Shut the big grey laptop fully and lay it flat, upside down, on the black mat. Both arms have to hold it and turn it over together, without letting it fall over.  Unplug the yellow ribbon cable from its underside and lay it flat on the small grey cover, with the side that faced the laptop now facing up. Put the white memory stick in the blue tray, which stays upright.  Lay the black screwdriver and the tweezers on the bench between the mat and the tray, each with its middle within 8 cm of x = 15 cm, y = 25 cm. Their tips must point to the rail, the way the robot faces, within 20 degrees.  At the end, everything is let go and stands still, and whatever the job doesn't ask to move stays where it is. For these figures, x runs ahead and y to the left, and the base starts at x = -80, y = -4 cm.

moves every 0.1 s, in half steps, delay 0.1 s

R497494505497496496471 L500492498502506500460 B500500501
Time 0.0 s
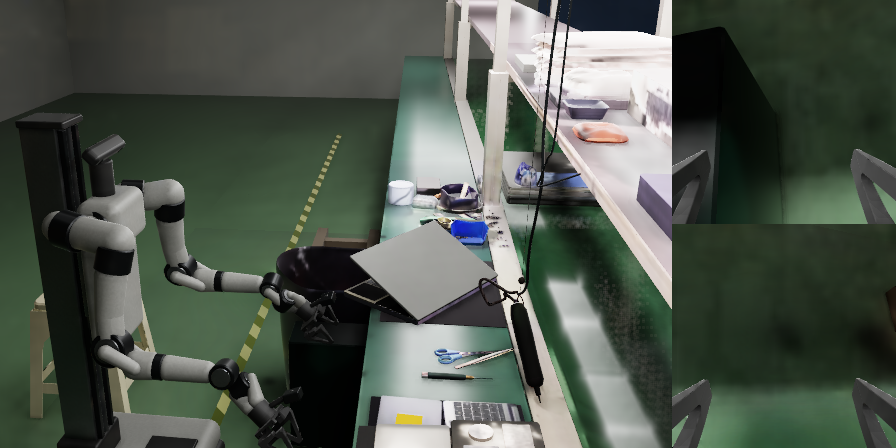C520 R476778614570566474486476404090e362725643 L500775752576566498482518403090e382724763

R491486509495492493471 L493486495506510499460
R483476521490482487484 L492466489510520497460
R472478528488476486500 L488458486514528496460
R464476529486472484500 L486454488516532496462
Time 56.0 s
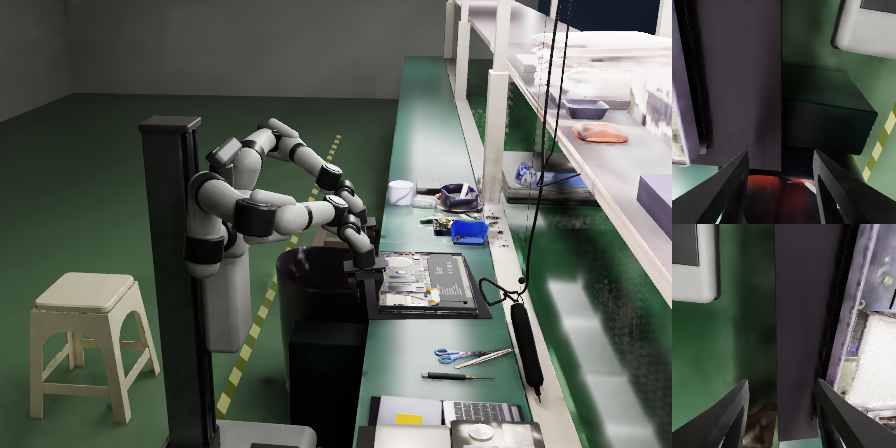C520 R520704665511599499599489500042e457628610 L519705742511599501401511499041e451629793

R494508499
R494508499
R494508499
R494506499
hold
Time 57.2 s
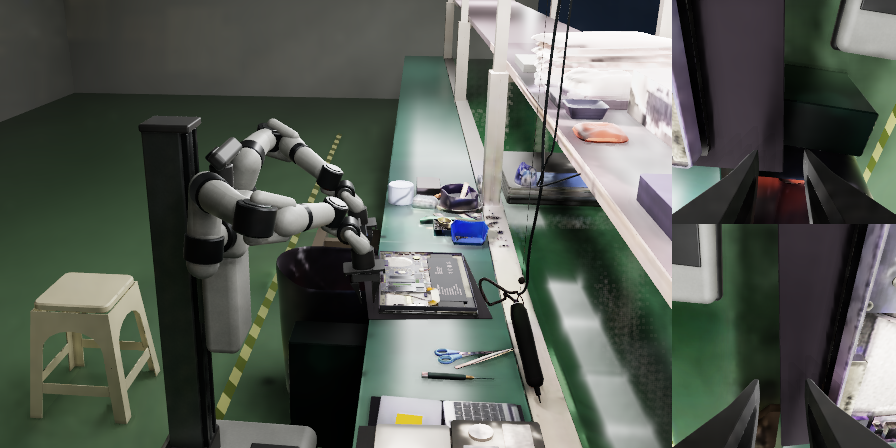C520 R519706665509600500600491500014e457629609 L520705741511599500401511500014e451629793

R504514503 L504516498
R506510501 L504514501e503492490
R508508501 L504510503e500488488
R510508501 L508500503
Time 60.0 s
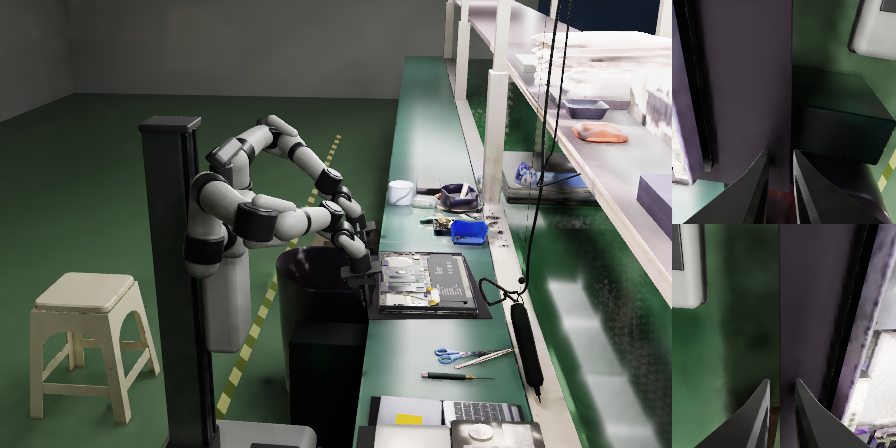C520 R520708667518598500598482500016e457630609 L521708740519598500402519500015e450625790

R515498492 L514498498500502498500
R513498492500504498500 L514498498
R510498497 L516500500
R510498497 L518500500e509492489
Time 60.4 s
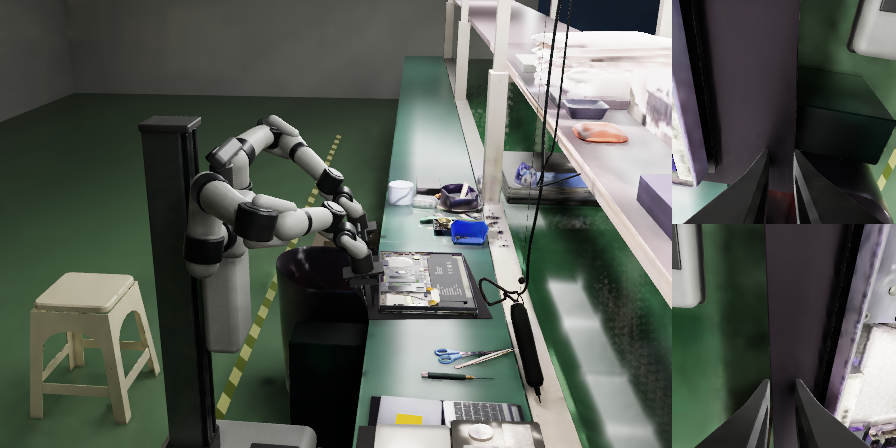C520 R521708666518598500598482500016e457630609 L522708740518598500402518500015e451625789

R511498495 L520500497e509490489
R511500495 L524498499501504494500
R511500495500504498500 L526498499501504494500
R512500497 L528498499501504494500
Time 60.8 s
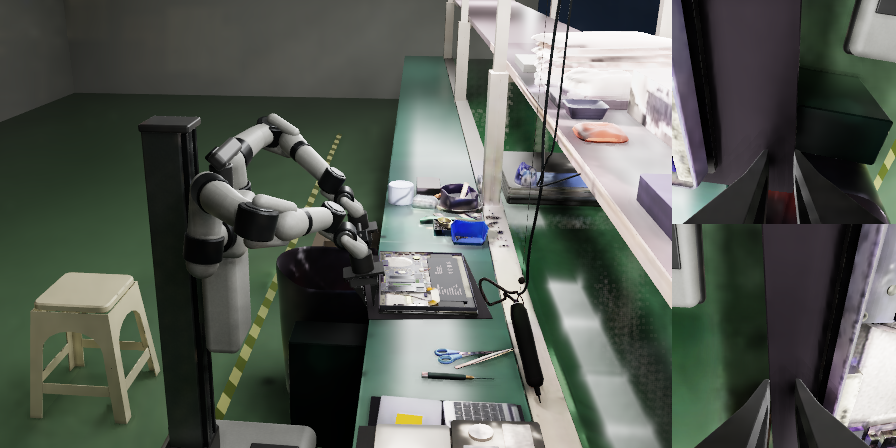C520 R522708666518598500598482499016e457630609 L522708740516599500401516500015e451624788

R512500497 L530498500501504492500
R514500496 L530500500501504492500
R514500498 L532498502503504492500 B502500495
R512500501 L531498504503502492500 B502500494
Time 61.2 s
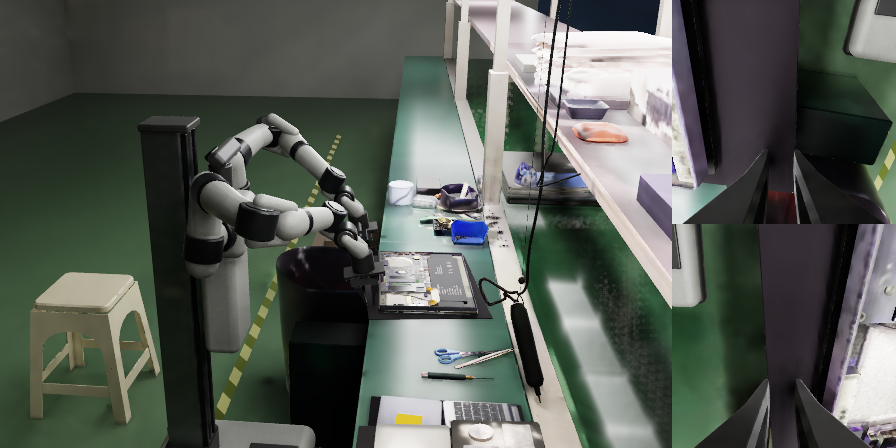C520 R522708666518598499598482499016e458630609 L522708740516599499401516501016e451623788

R510500501 L529500505501502492500 B503500493
R510500503 L527500507501500492500 B503500492
R510500503 L525498507501500492500 B503500491
R510500503 L525500507503500492500 B503500490
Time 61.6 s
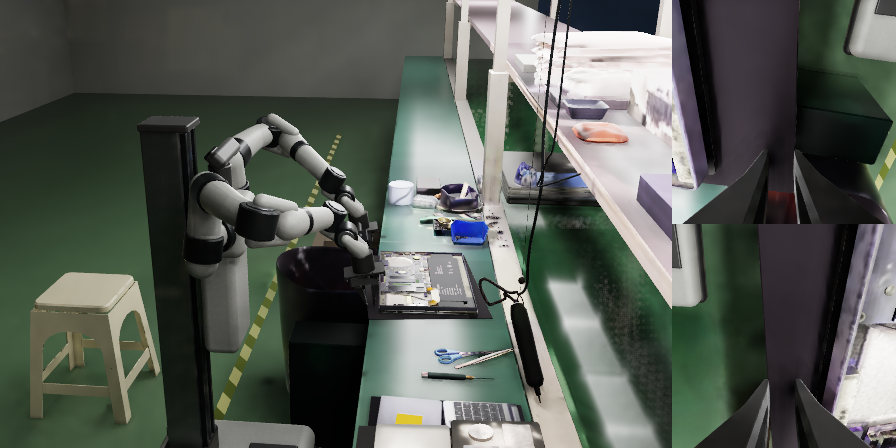C520 R522708666517599499598483499016e458630610 L522708740516599499401516501016e451623788

R510500503 L525500507503500492500 B503500489
R513500505 L525500509503500492500 B502500488
R500500500500500500500 L500500500500500500500 B500500500
R500500500 L500500500 B500500500
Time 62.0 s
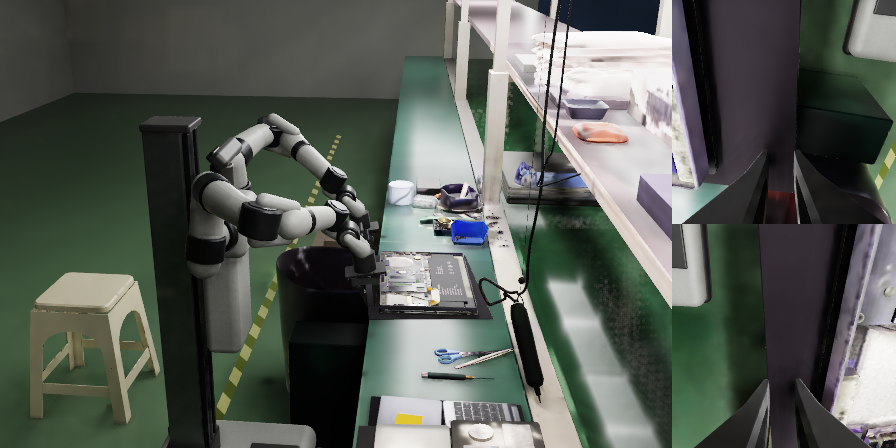C520 R522708666515599499599485498016e459630610 L522708740515599499401515501016e451623788

R500500504 L498506502
L496502504
hold
R504498498
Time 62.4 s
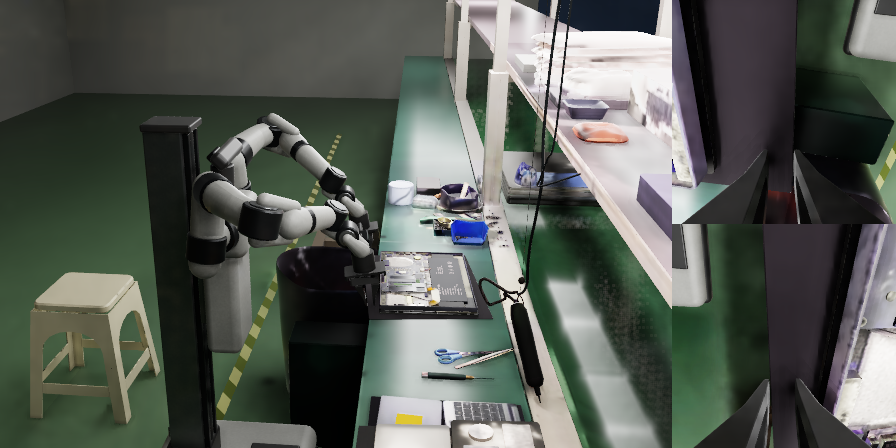C520 R522708666516599499599484499016e460630610 L522708740516599499401516501016e451623788

R504498498
hold
hold
hold
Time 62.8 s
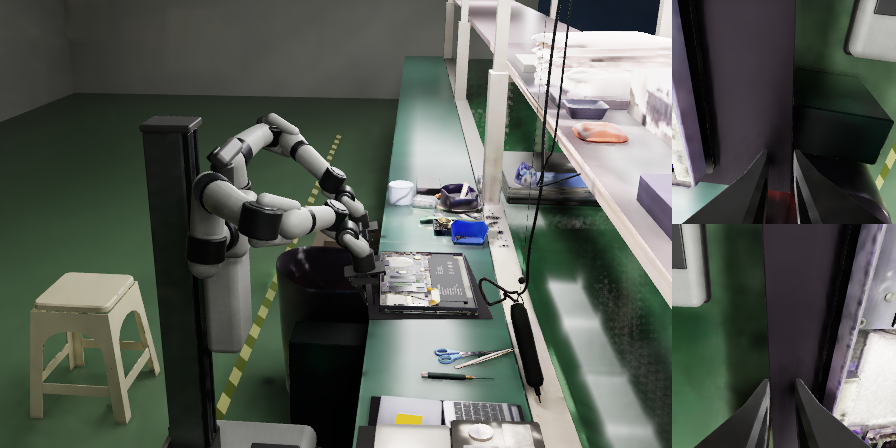C520 R522708667516599499599484499016e459630610 L522708740516599499401516501016e451623788

R502500500500498498500 L506500499502500496514
R502500500502498496500 L512498501503498490514
R500500500501498494500 L514498500503498488508
R502500498501498492500 L510498499501500488500
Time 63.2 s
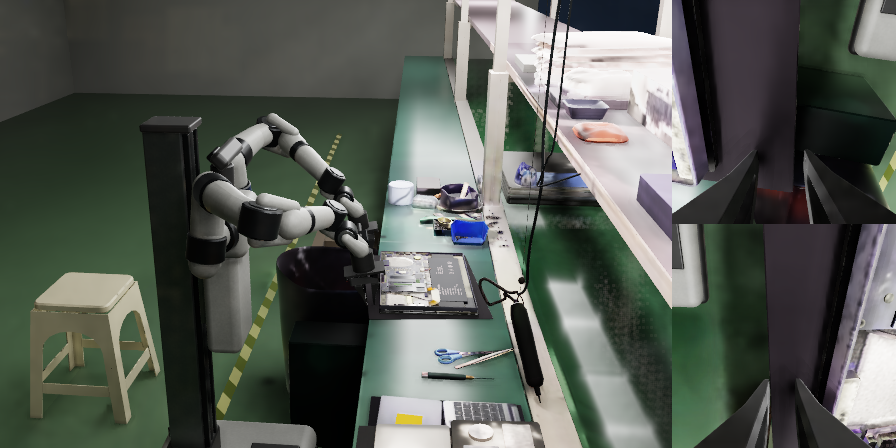C520 R522708667518598500598482499016e459630609 L523708741521598500402521500029e450623789

R502500498499498492500 L510500499501500492500
R502502496499500494500 L512498501
L516496498
R502500498 L518494498
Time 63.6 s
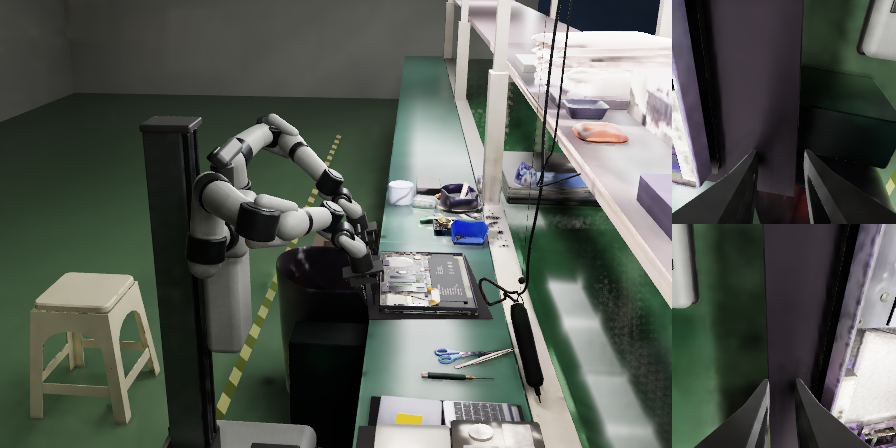C520 R522707667522597500597478500016e458630609 L523708740523597500403523500029e451623788

R504500496 L520490496e507492489
R504500496 L520490496500502496500e507490489
R504500496500502500500e499490506 L522488498499502494500
R506500495e499488506 L524488495499502494500
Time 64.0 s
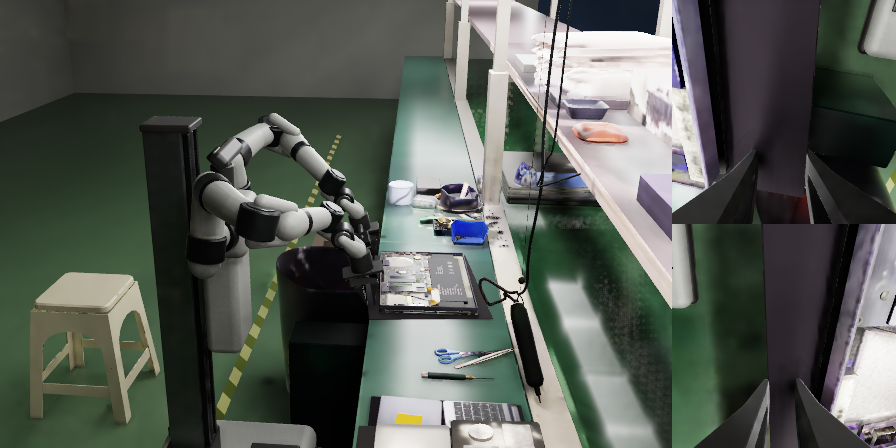C520 R522708666522597500597478500016e458630609 L524708740522598500402522500030e452623787

R508496497500504498500 L526488495501502494500
R506496501 L530488495501504494500
R504498502500504500500 L534488495501506494500
R504498502 L538486494501506490500
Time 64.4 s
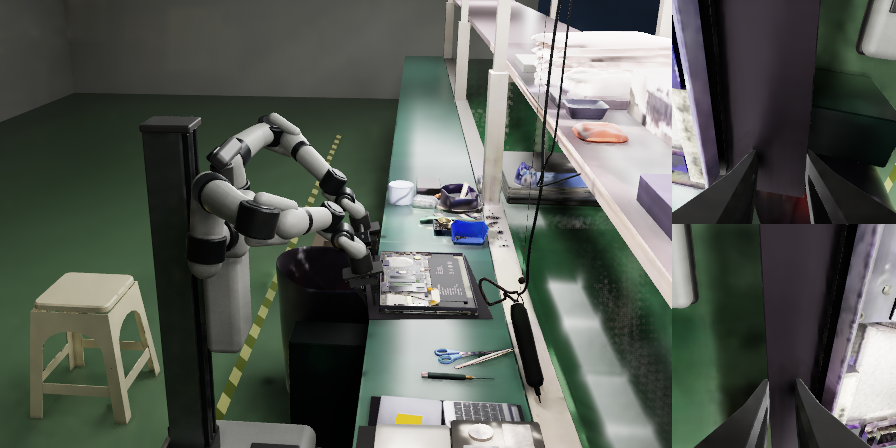C520 R522708666522598499598478498016e458629609 L525708740520598500402520501030e452623787

R506496501502504498500 L542484494501506490500
R508496499502506498500 L541484492499508490500
R506498499500506498500 L543484492501510488500
R504500502500506500500 L539484490501508490500
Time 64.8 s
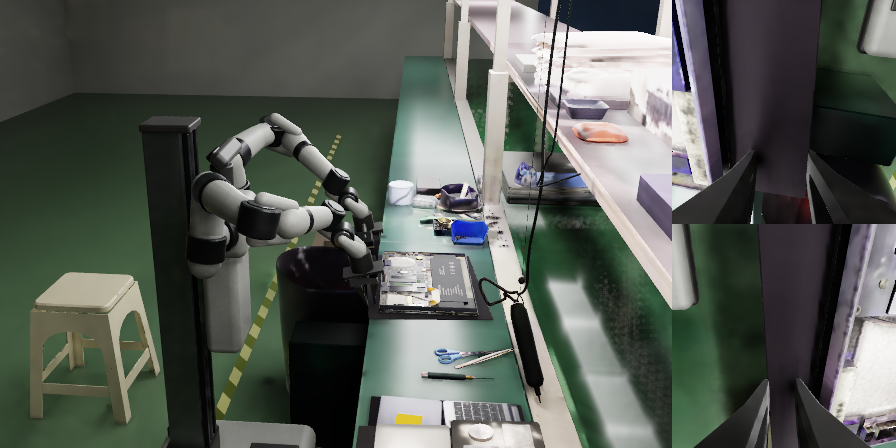C520 R522707665523597498597477495016e459630609 L526708741520598500402520503031e453623787

R500500500500500500500 L500500500500500500500 B500500500
R500500500500500500500 L500500500500500500500 B500500500
L502500496
L504500498
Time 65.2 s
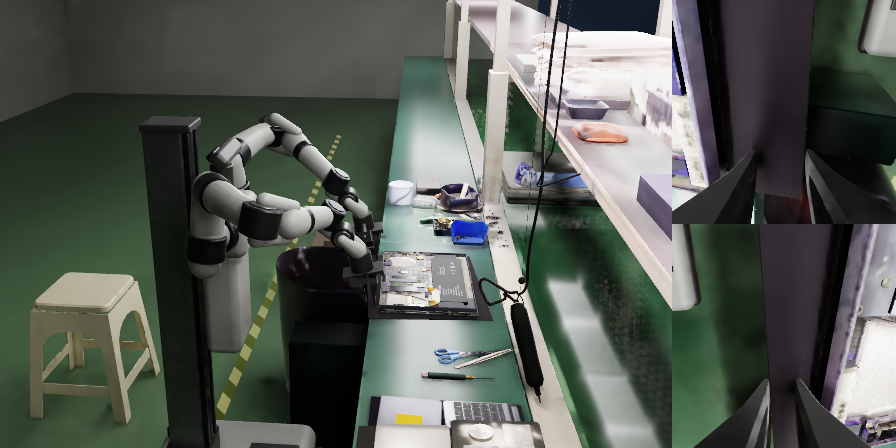C520 R522708666522598498597478494016e459630610 L527708740520598499402520504031e452623787

L504498500
R502494500 L500490500495502494494
R500492500 L494484503491506491494
R498488500 L489480507486508481500
R496484498 L493474511481510474500
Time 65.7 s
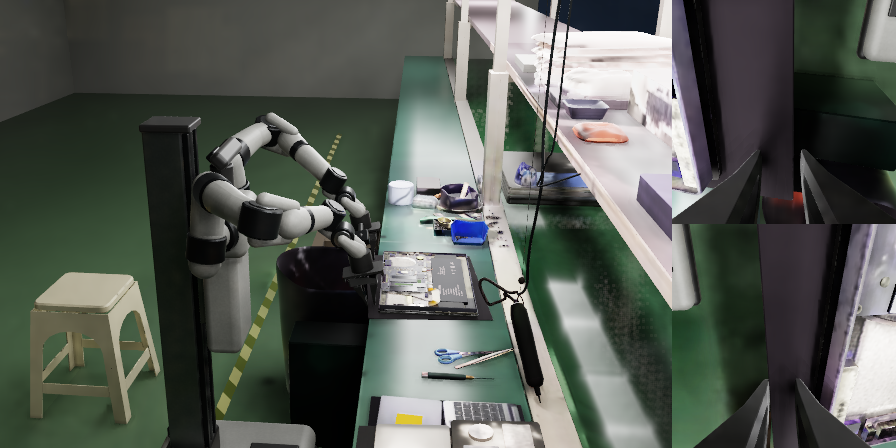C520 R522707666523597498597477494016e459629610 L524708740524597492403525507025e446623789

R496478496 L499480510479510472500
R492476499 L503488514479510470500
R494474497 L501494510477512470500
R491472491 L501498512477512472500
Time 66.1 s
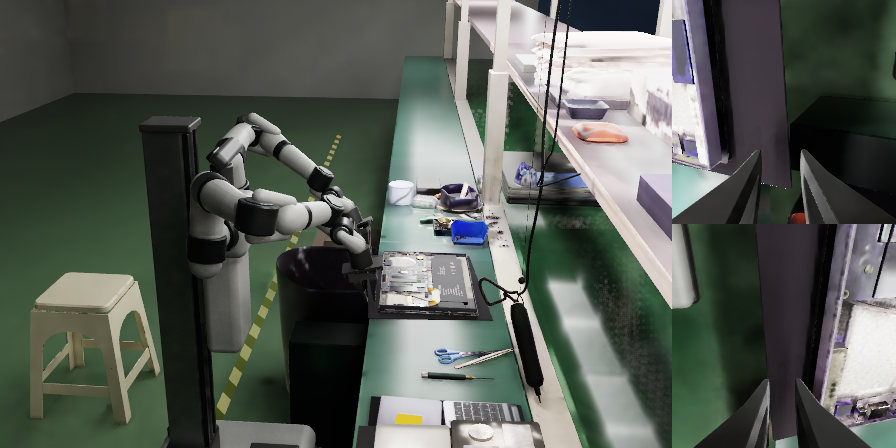C520 R521703665523597497597477494016e456627609 L523705740542587473412546511025e433624792

R493470487 L501500514477512474500
R493472489 L502500516479510474500
R495480494e478476504 L503500514488504483500
R496482496e480478506 L503500512488506485500
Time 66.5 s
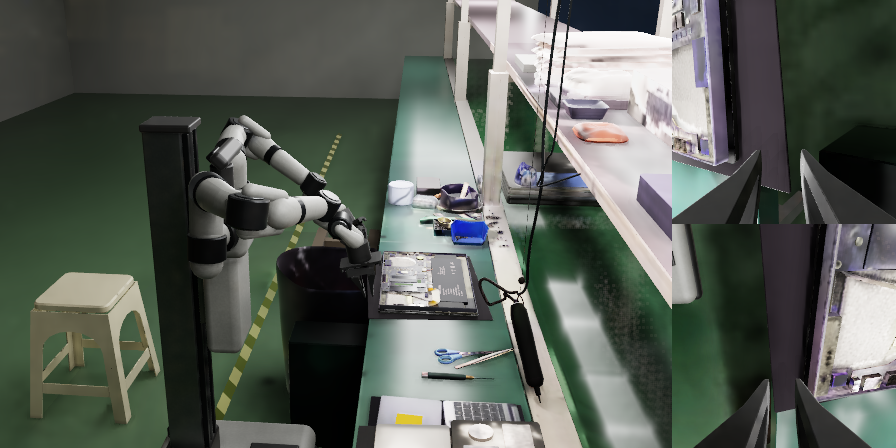C520 R520699663522597498597478494016e452624609 L522705742551575458420560510025e426625793

R497484492 L505496510484510479500
R503486490 L501504514488506485500
R499490488 L499504512486506483500
R497488490 L501498508482510476500
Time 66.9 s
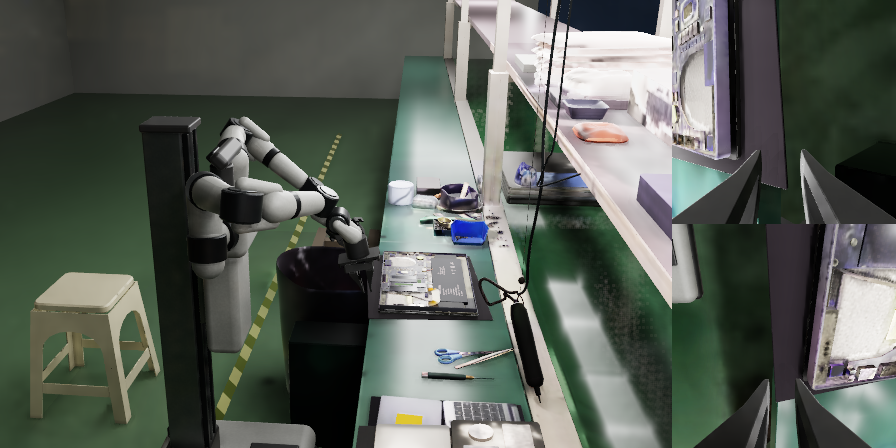C520 R519696662523597498597477494016e450621609 L522704742557562446430571508025e426626793

R497490492 L499506512488506485500
R497494494 L501504508488506485500
R498494496 L502496502484512479500
R497494494e487486507 L501506506489508487500
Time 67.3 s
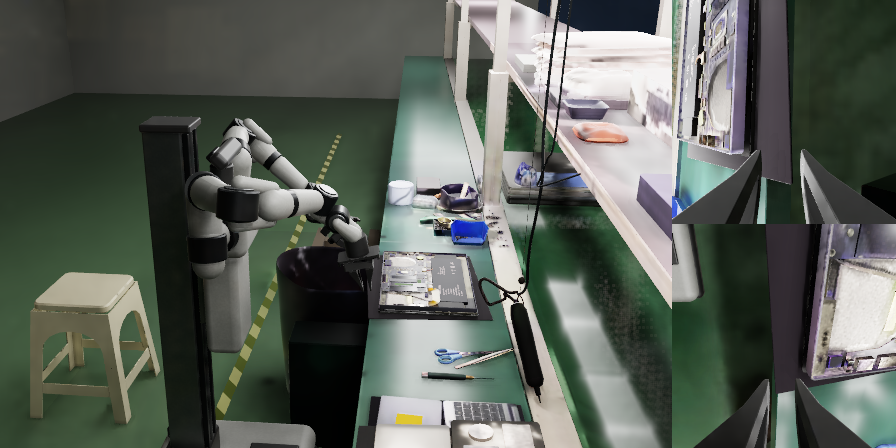C520 R519695661523597498597477493016e448620609 L521704744561547437441580503025e429627793

R497494494e487484507 L500506504493504493500
R502492496 L502500498497504494500
R504494500 L504502502
L504500502
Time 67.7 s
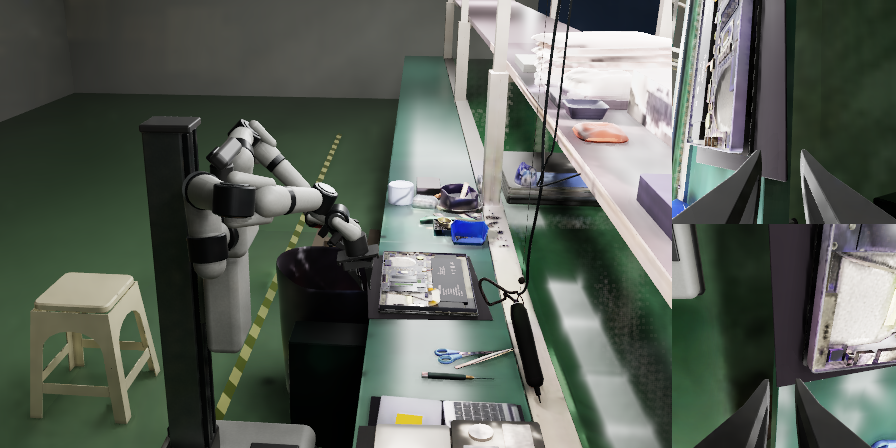C520 R519694660522597498597478494016e446619610 L521705744561544434443582502025e432628794

L504500502
L504500502
L504498500
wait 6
L507506493
L515512486
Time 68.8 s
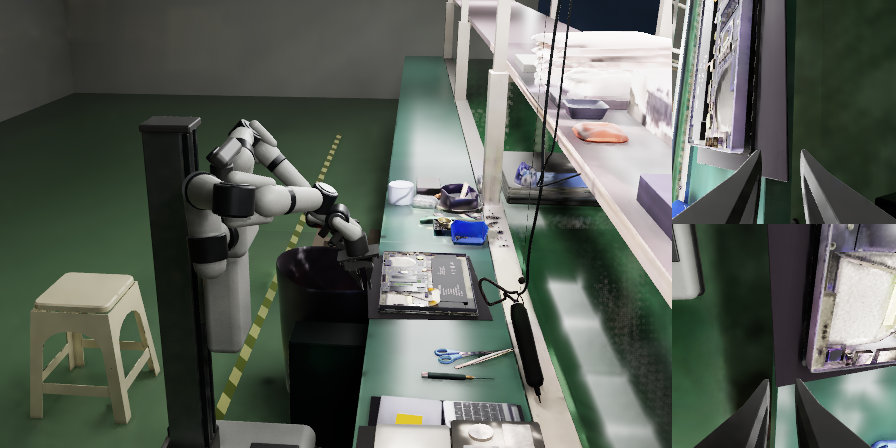C520 R519694660522597498597478494016e446619610 L521705744561544434444583502025e433628794

L511510487
L509508489
L511506493
L513506491
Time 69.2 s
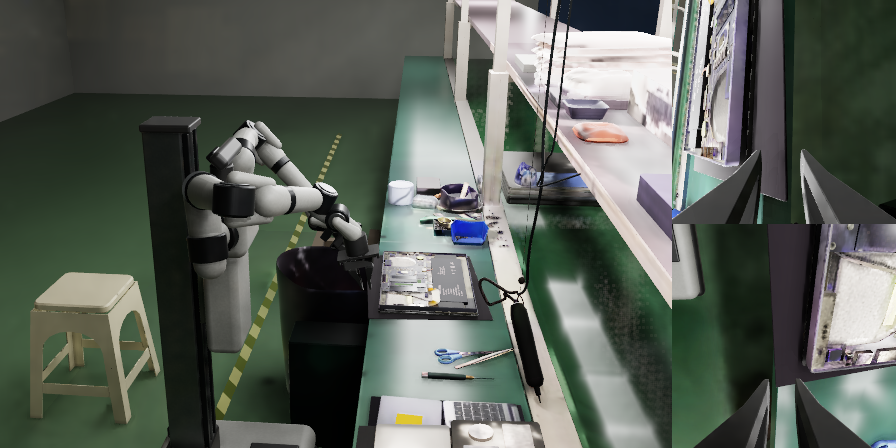C520 R519694660522597498597478494016e446619610 L523706741560544433444583503025e436629794

L511508491498496500500
L511508493
L509508489
L507504491
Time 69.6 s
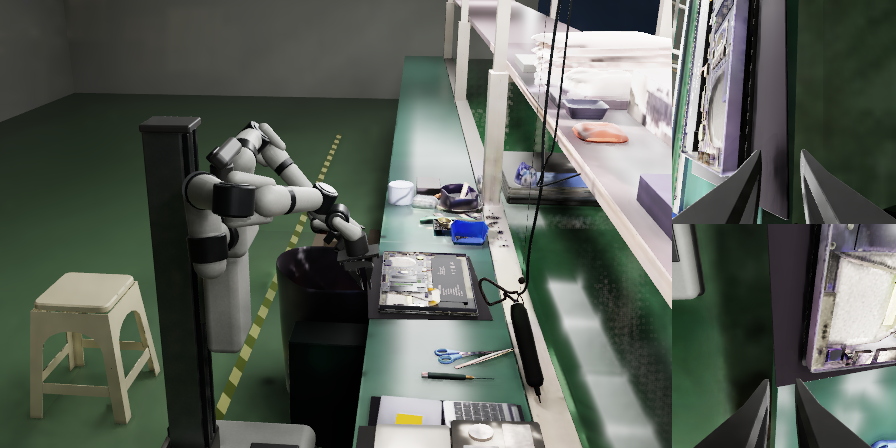C520 R519694660522597498597478494016e446619610 L525708739561543434444583502025e439630794

L504502498
hold
hold
hold
L502500502500500500476
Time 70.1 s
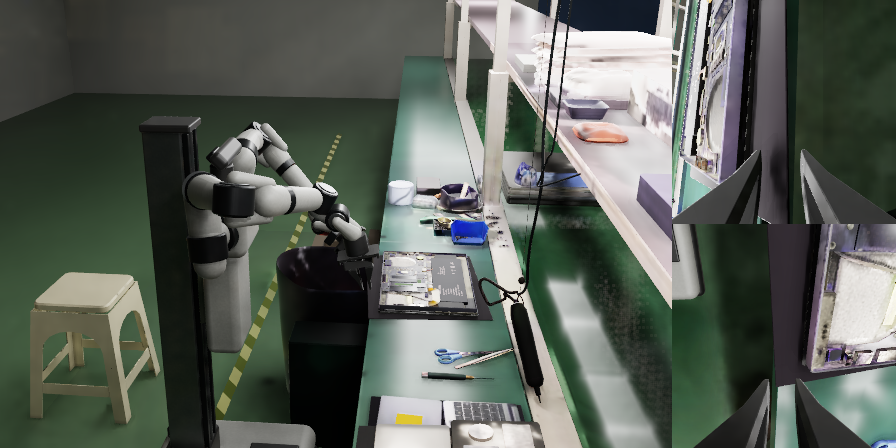C520 R519694660522597498597478494016e446619610 L526708738561543434444583502025e440630794

L502500500500500500476
L500502500500500502490
L500502500500500502490
L500500500500500500490
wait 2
L502494500
L506488499
L508484497
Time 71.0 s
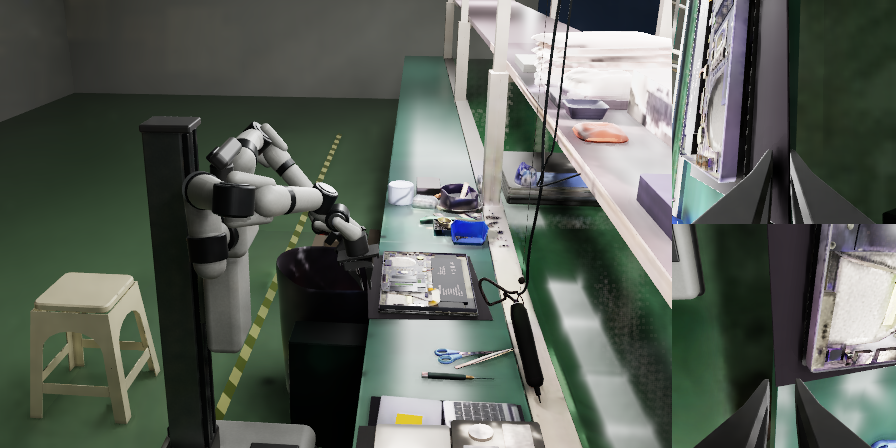C520 R519694660522597498597478494016e446619610 L526708739561543434443582502011e440630794

L512480497500502500490
L520478496
L526478495500502496490
L529478493499504494490
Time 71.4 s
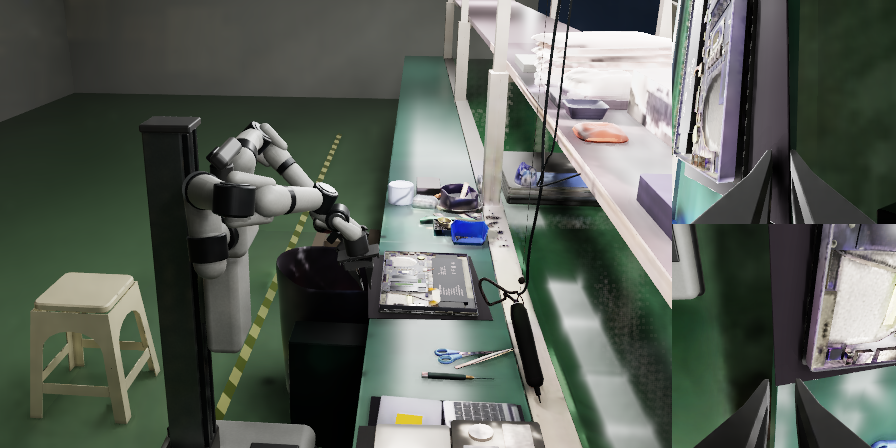C520 R519694660522597498597478494016e446619610 L527708739560546434441580503011e440630794

L531478489497504494490
L523480486497504494490
L518480482495504494490
L520478482495504494490
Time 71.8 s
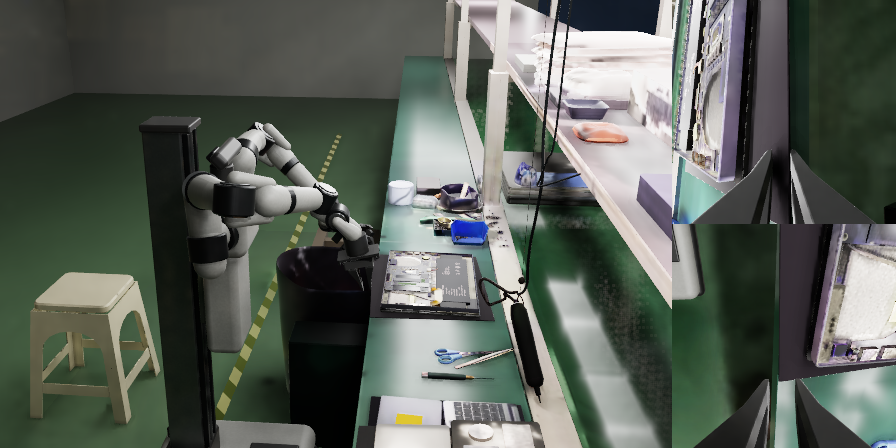C520 R519694660522597498597478494016e446619610 L530708740559547434441581504011e443630794

L522478482495506494490
L522478482495506494490
L528478479497504494490e513510505
L525478484497502494490e507510507
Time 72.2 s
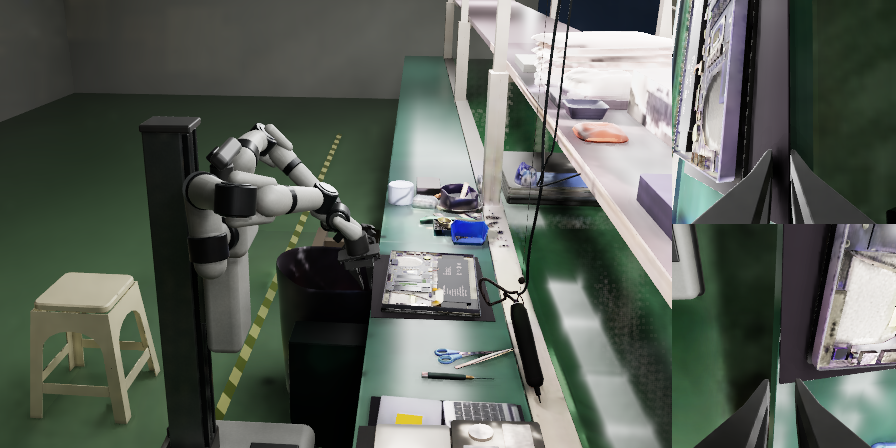C520 R519694661522597498597478495016e447619610 L531708740558546433440580504011e443631794

L521478488497500492490 B500500494
L519478488499500492490 B501500493
L519478490499500492490 B501500491
L519478490499500492490 B501500492
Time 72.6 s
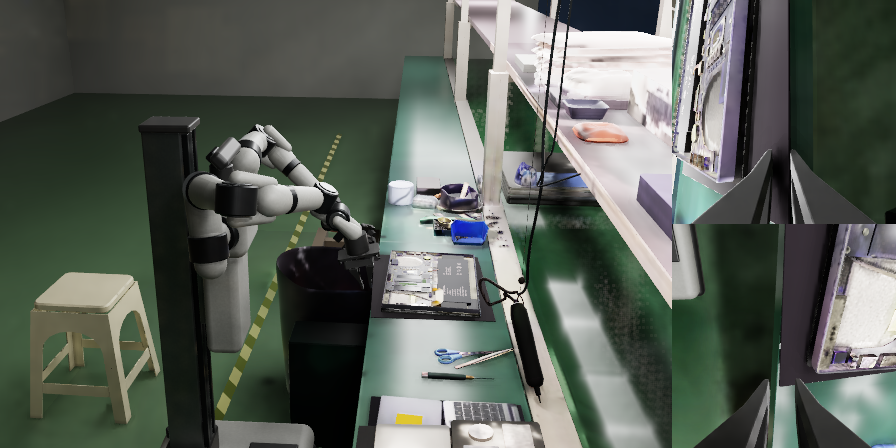C520 R519694662522597498597478496016e447619610 L531708740557546432440580504011e443632795

L519476488499500492490 B501500494
L519476486499502492490 B502500494
L519476488499502492490 B502500493
L519476488497500492490 B502500494
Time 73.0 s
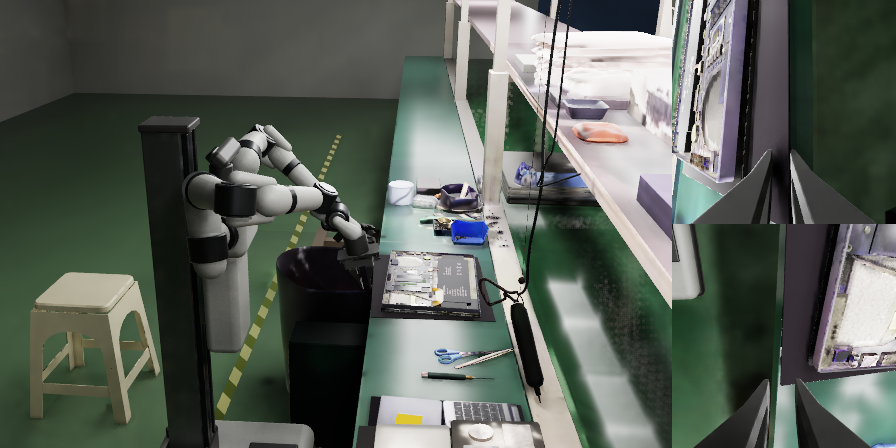C520 R519694661522597498597478495016e447619610 L531708740557547432440580504011e443632795

L519476486497502492490 B502500495
L519478486497502492490 B502500494
L517476485497502492490 B502500495
L519476484497502492490
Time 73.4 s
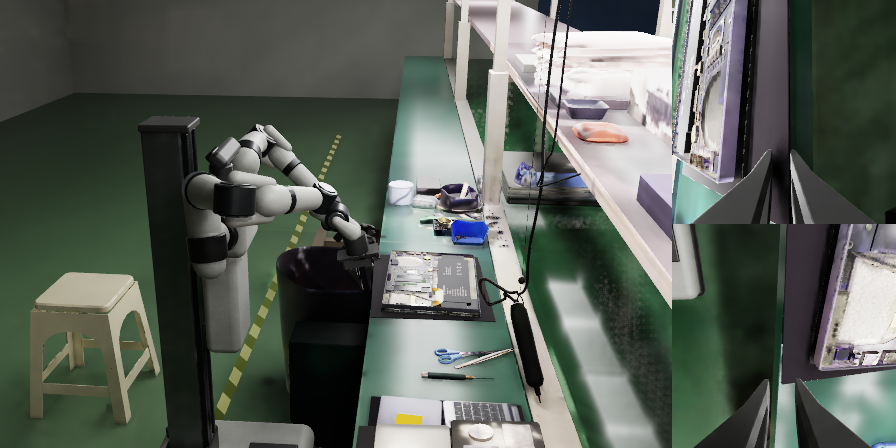C520 R519694661522597498597478495016e447619610 L531708740557547432440580504011e443632795

L519478486497502492490 B503500494
L517476489497500492490 B503500491
L515476493499500492490 B502500489
L517478493499500492490 B502500491
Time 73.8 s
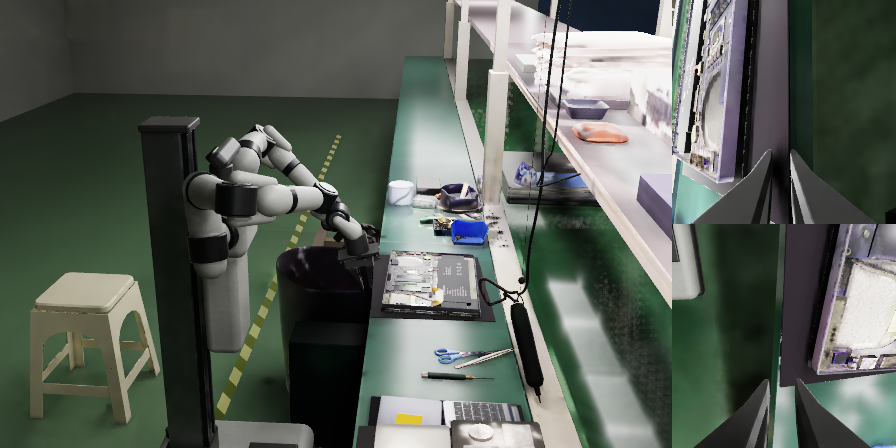C520 R519694662522597498597478495016e447619610 L531708740557547432440580504011e443632795

L519476488499500492490 B502500494
L519476486499500490490 B502500494
L519476488499500490490 B502500493
L519476488499500492490 B502500494
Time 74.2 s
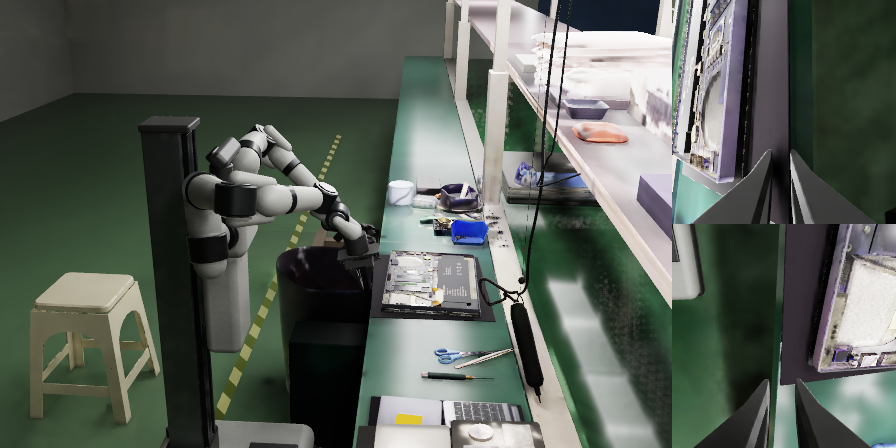C520 R519694661522597498597478495016e447619610 L531708740557546432440580504011e443632795

L519476486497500492490 B502500495
L519476486497500492490 B502500492
L517476493497500492490 B502500488
L516478497497500492490 B502500487
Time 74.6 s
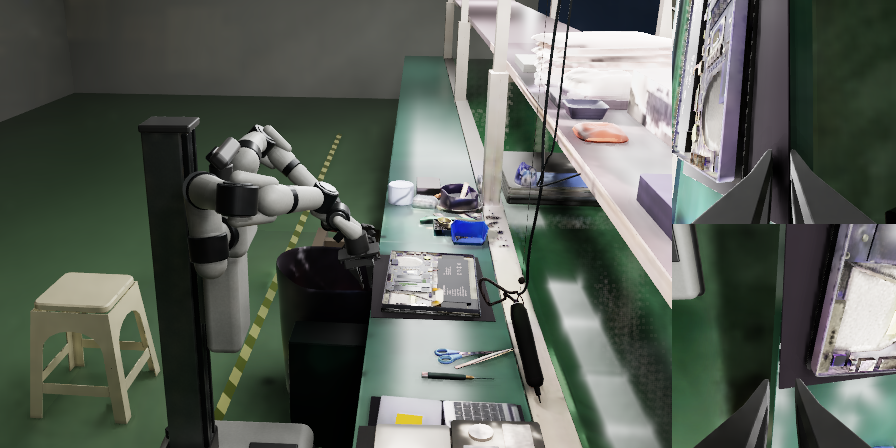C520 R519694662522597498597478496016e447619611 L531708740557546432440580504011e443632795

L516476495497500492490 B502500490
L517476489499500492490 B502500493
L519476486499500492490 B502500493
L517478489499500492490 B502500493
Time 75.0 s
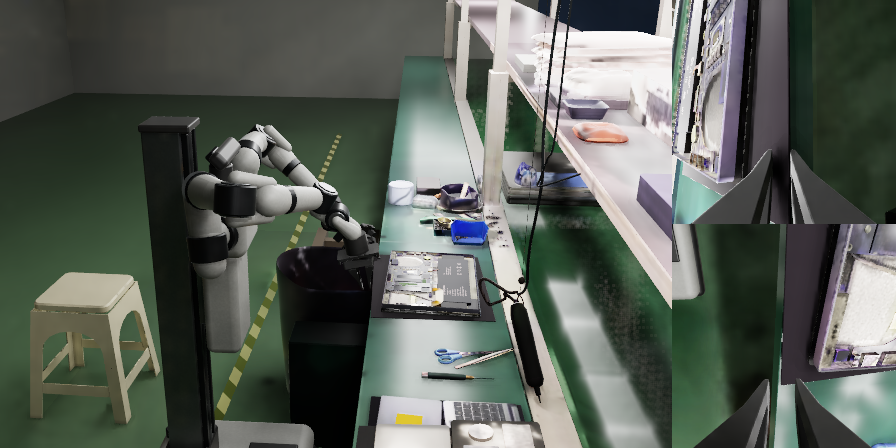C520 R519694662522597498597478495016e447619610 L531708740557546432440580504011e443632795

L519478488499500492490 B502500495
L519476484497502492490
L517476486497500492490 B503500493
L515476491497500492490 B503500488
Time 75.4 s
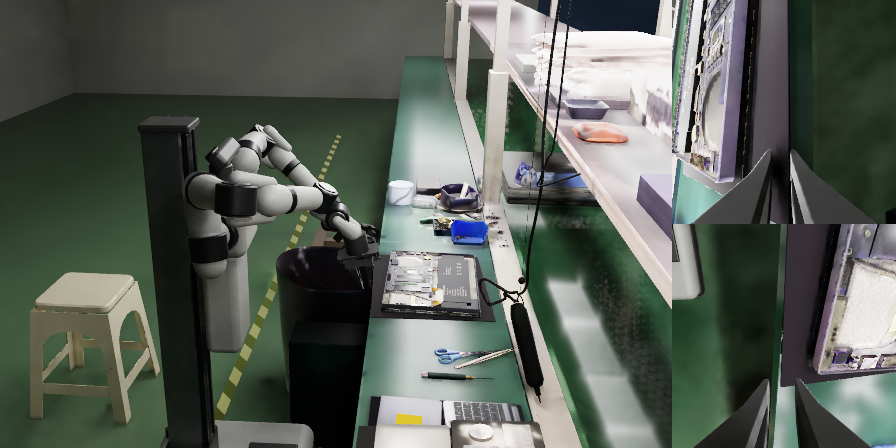C520 R519694663522597498597478496016e447619610 L531708740557546432440580504011e443632795

L516478497499498492490 B502500487
L516476495499500492490 B502500491
L519476488497500492490 B502500494
L519476486497502492490 B502500494
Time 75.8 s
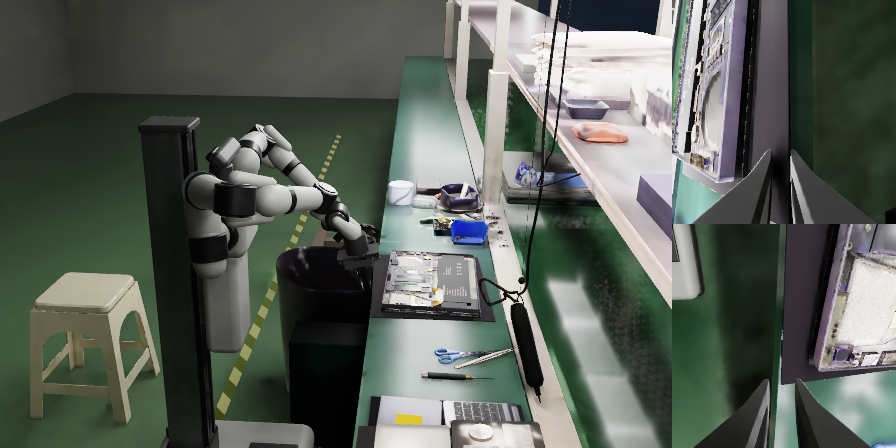C520 R519694662522597498597478495016e447619610 L531708740557546432440580504011e443632795

L519476488499500492490 B502500493
L517476487497500492490 B502500495
L519476486497500492490 B502500495
L519476486497500492490 B502500494
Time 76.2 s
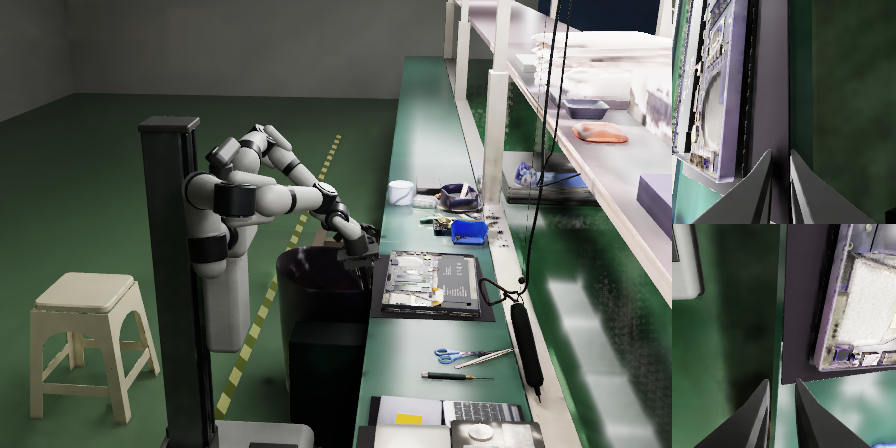C520 R519694661522597498597478495016e447619610 L531708740557546432440580504011e443632795

L511476491497502492490
L505476494497502492490 B502500495
L505476494499500492490 B502500493
L504474498499500492490 B501500490
L500470498497500492490 B501500489
L502468496497502492490 B501500493
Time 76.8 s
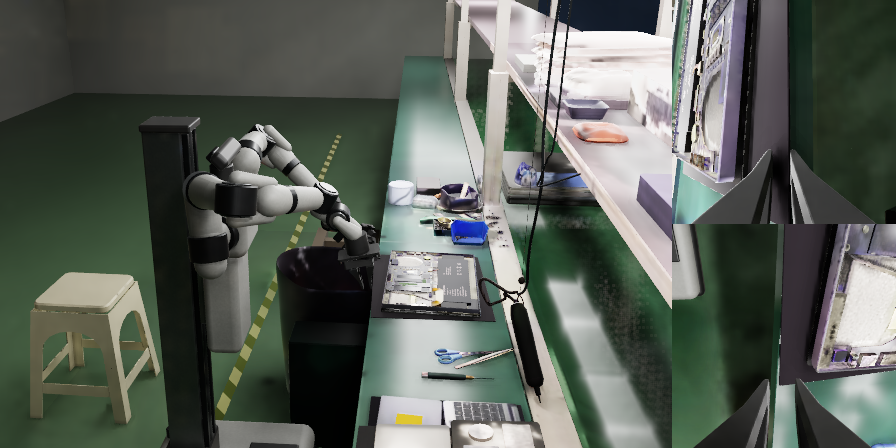C520 R519694661522597498597478495016e447619610 L531708740557547433440580505011e442632795

L505462491497502492490
L505462487497504492490
L507460485497504492490
L507466487497502492490
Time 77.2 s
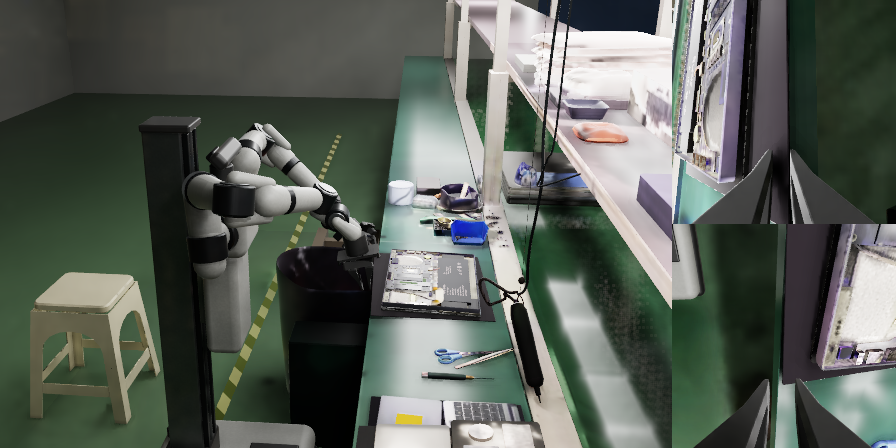C520 R519694660522597498597478494016e446619610 L531706740557547433440580505011e442631795

L507468487497502492490
L507472489497502492490
L507474489497502492491
L507472489497502492491
L507472489497502492491
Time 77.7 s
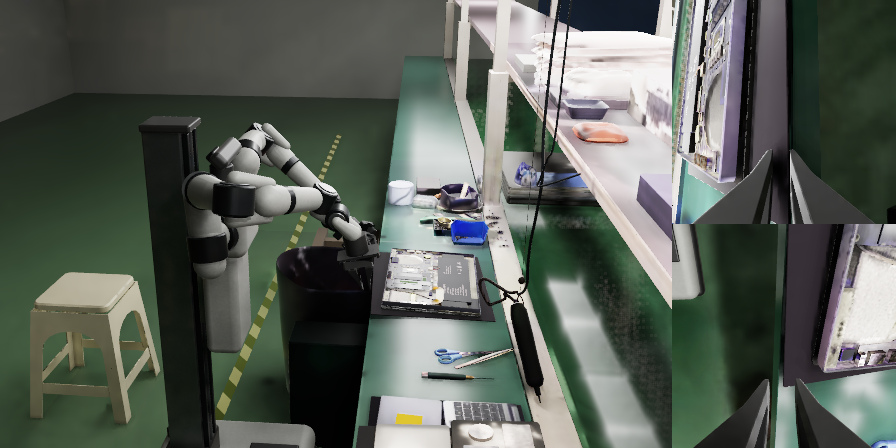C520 R519694660522597498597478494016e446619610 L531705740557547433440580505010e441631795

L507478491497502492491
L505484491497502494491
L503488490
L503490492
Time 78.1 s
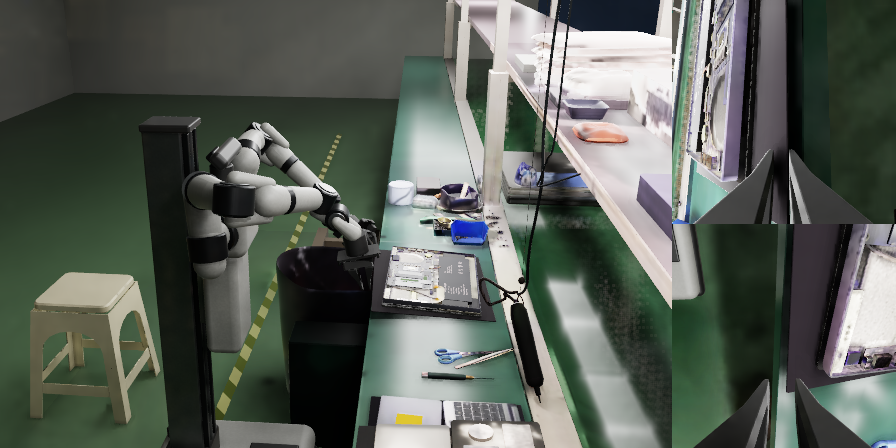C520 R519694660522597498597478494016e446619610 L532704740559545433442581505009e441630795

L501490492
L501492492
L501492492
L501492492
L501492492
L501492492
L501492492
L501492492
L501494492
L501494492
L501494492
L505494491
L509494489
L513494485498504498492
L515496485
L513500485
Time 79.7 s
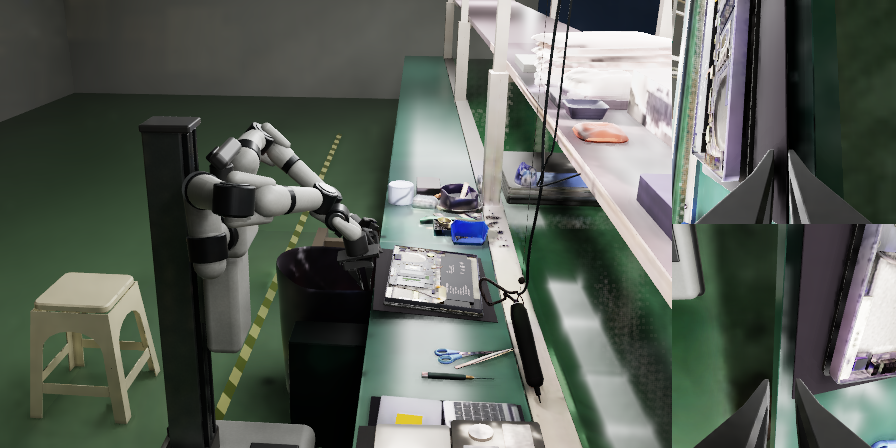C520 R519694660522597498597478494016e446619610 L534702739559544432444583505009e442631795

L513504487
L513506487498504502492
L513506487
L511508487
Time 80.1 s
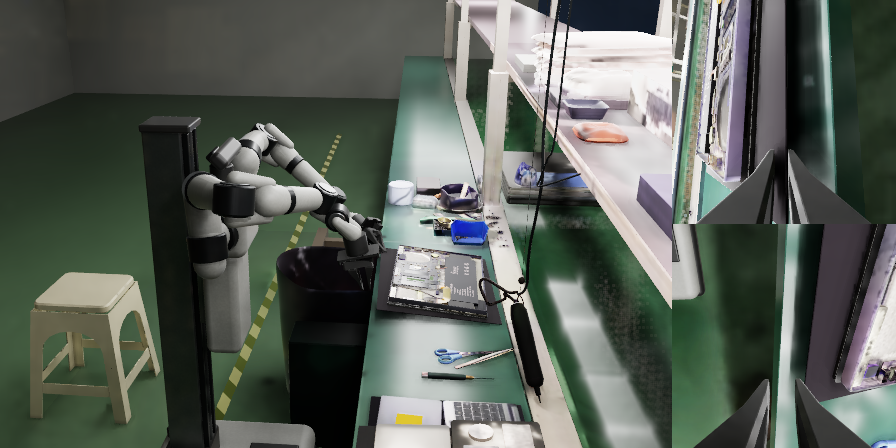C520 R519694660522597498597478494016e446619610 L536701737558543431444583505008e445631795

L511508485
L509510489
L509508491500502504493
L509510491
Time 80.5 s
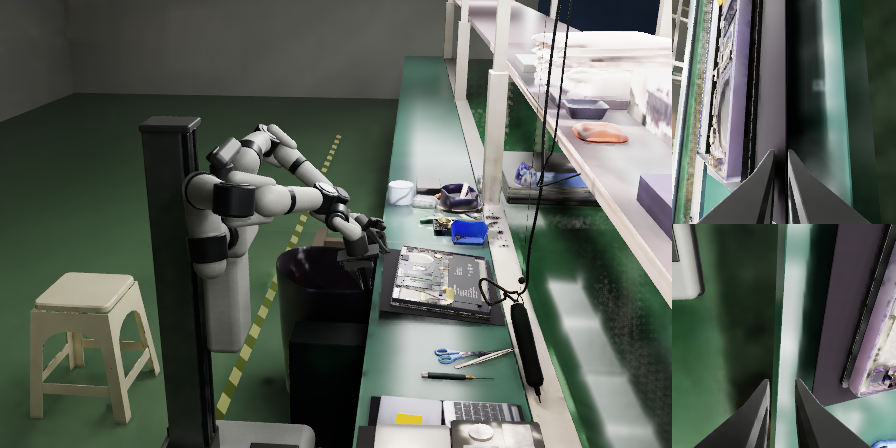C520 R519694660522597498597478494016e446619610 L538701735557543431444583505008e447632794

L507510491
L507510491500502502493
L509510491
L505508491
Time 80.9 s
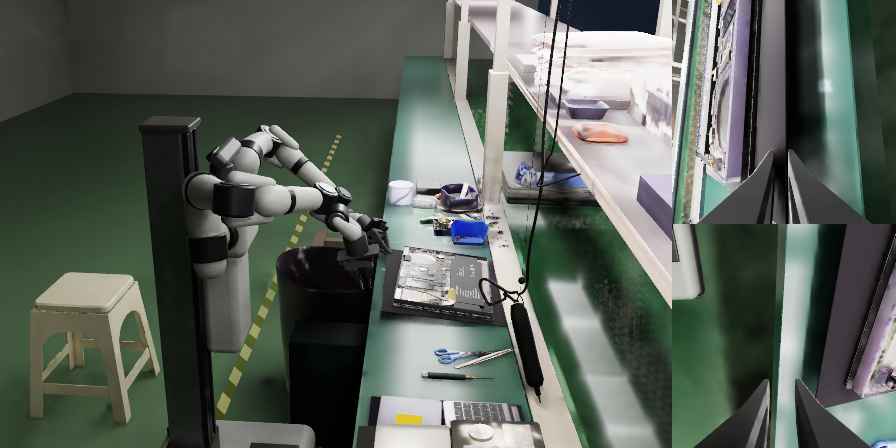C520 R519694660522597498597478494016e446619610 L540702735557544430444583506008e448632794

L503506492
L501506492
L501506492
L501504492
L501506492
L501506492
L501506492
L501506492
L501506492
L501504492
L501506492
L501504492
L501510492
L501514492
L501520492
L499522494
